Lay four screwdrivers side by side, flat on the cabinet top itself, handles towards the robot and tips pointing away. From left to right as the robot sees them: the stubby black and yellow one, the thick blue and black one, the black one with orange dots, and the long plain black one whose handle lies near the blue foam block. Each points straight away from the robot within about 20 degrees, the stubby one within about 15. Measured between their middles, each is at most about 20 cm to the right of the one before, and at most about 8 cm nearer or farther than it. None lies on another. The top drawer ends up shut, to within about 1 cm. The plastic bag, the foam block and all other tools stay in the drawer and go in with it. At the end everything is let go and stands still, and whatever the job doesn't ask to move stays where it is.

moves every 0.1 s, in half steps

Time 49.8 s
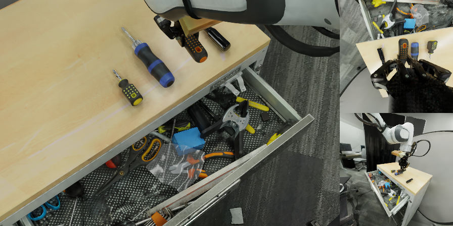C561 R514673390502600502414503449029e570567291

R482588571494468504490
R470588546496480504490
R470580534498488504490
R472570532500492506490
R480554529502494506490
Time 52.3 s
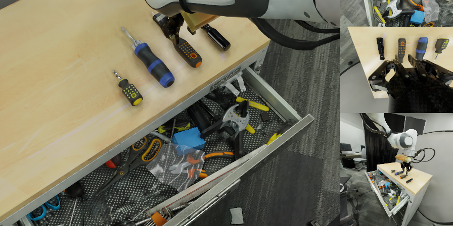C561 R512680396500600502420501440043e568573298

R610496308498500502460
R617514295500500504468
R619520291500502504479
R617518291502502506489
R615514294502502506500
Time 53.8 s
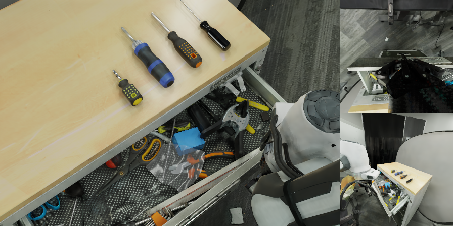C561 R553711324495600507422501438001e584552265

R504550500
R500524504
R498506504
hold
hold
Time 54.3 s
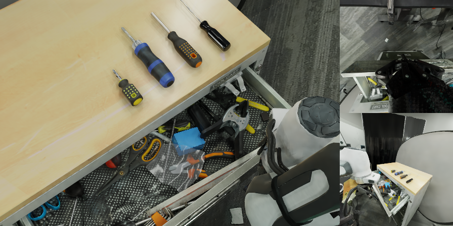C561 R553716325495600507422500438001e580555272

hold
hold
R504500498
R506500498
R506500498
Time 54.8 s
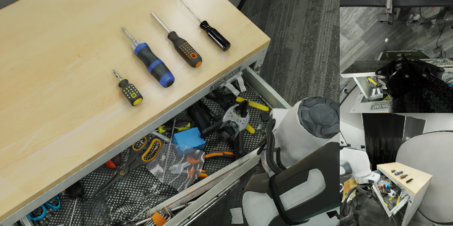C561 R553716325495600507421500439001e580555272

R506500498
R504500498
hold
hold
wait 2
R485500521504500504500
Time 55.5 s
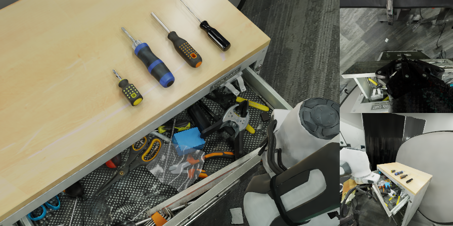C561 R553716325495600507421500439001e580555272

R468500542508500508500
R451500563511500509500
R440504577513500511500
R450510569509500510500
R446512575511502509500
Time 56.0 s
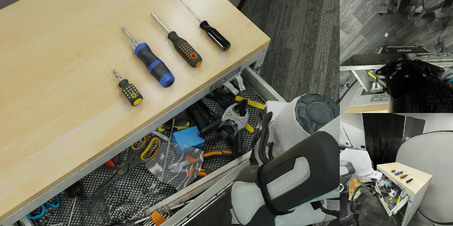C561 R548715331491599513421501439001e579556275

R431508594515502513500
R431502594515500513500
R420500606517500515500
R414500613517500517500
R423500602515502515500
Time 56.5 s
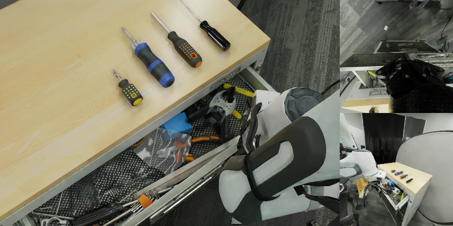C561 R541715341486597520421501439001e577559282

R420502606515500515500
R418502611517500515500
R427502596515500515500
R427502598515500515500
R425504600515500515500
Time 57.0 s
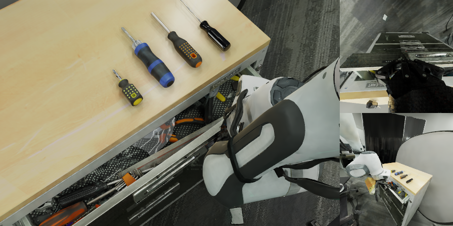C561 R532715352481594527421501439001e575564289

R427502598513500513500
R427502598513500513500
R431500590513498511500
R434498584513498511500
R442498573511498509500
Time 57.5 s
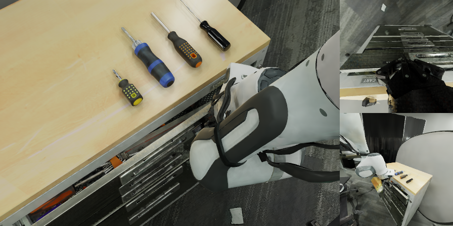C561 R525716362477592531420501440001e573568294

R449500565508498508500
R455500558506498508500
R457500554506498506500
R459500552504498506500
R459498552504498506500
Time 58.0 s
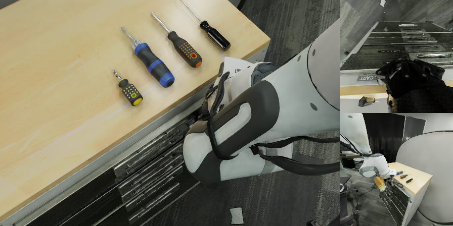C561 R522716366476591533420501440001e572570296

R457498552504498506500
R457498554504498506500
R461498548504498504500
R463496548504498506500
R477492525502498504500
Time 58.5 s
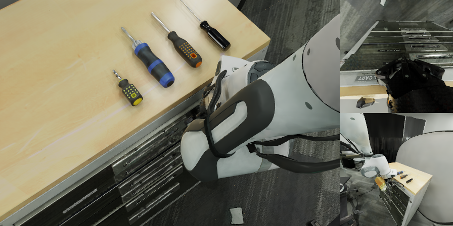C561 R521716367476591533420501439001e571570297

R492488506500500504500
R511482481498500502500
R530478458496500500500
R547476435494500498500
R562454415490498495540
R571432402485498491540
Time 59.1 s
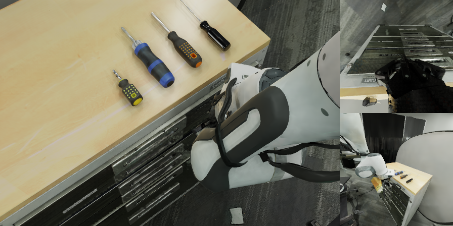C561 R527715360478593531421501439009e574566292

R575406396481500489540
R575386396479500487540
R565388408481502489540
R558400421485502489540
R543434444490504493540
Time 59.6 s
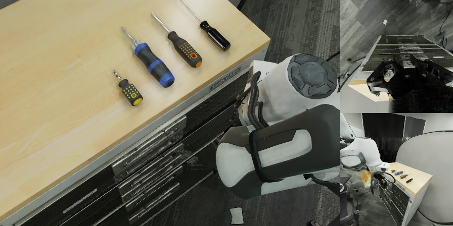C561 R537699346483596521422500438058e581554270

R528462462494504494535
R517484477496504496525
R509496485496504498515
R507500490494504498506
R506498494496504498500
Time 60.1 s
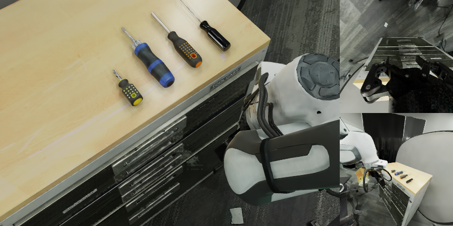C561 R539697343485597520421501438089e583551262

R504496496
R502494500
R500494500
R500496500
hold
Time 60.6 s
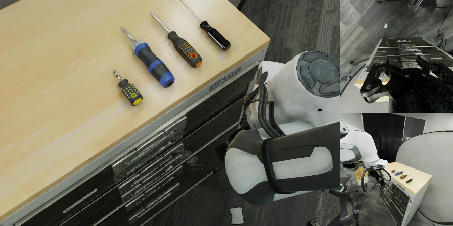C561 R540696342485597519420500440089e583551261

hold
hold
hold
hold
hold
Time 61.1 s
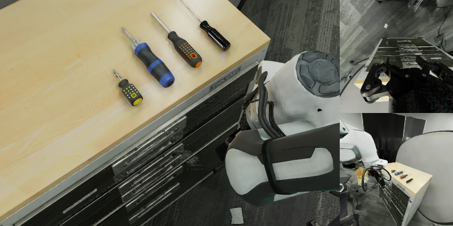C561 R540696342486597520421500439089e583551261

hold
hold
hold
hold
hold
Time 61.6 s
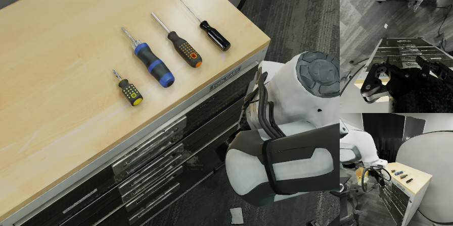C561 R540696342486597519421500439089e583551261

hold
hold
hold
hold
hold
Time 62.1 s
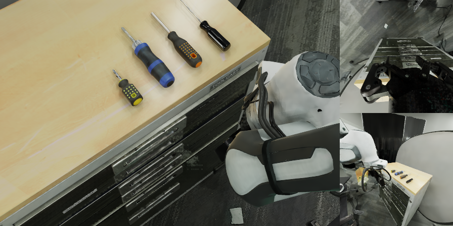C561 R540696342486597519421500439089e583551261

done
